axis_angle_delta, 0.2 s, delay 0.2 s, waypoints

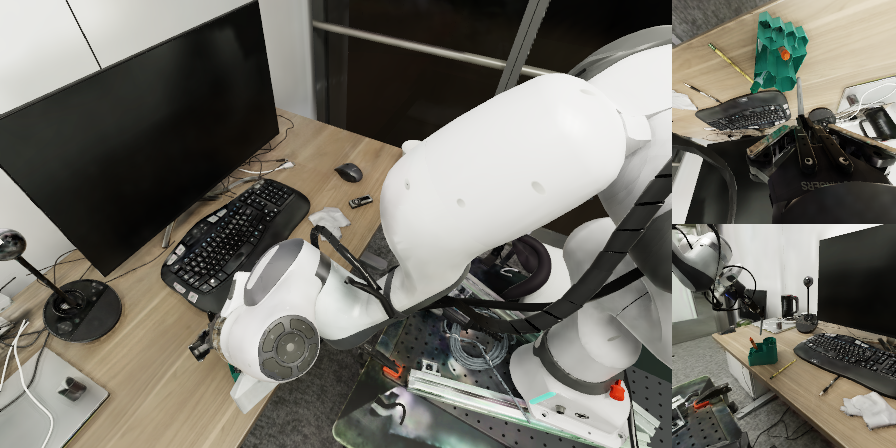R 582 322 209, 66 -7 -75, 19 98 7, 13. Camera 235 444 837, 36 -55 -76, -84 -54 0

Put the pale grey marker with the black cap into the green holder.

position: -0.2 0.1 -2.7; rotation: 0.39 0.91 0.12 0.3; gripper: 0.0
